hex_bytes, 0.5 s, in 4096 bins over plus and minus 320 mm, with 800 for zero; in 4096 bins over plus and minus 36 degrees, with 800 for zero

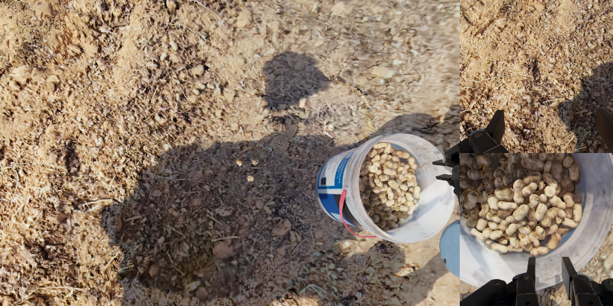R 539 545 47, 10 98 18, -29 -14 95, 27. L -330 406 -89, 0 89 46, 100 -2 3, 88. Camera 868, 14 98 14, 99 -14 0

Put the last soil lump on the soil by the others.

7C47499F8800800800B15800800800800800800000
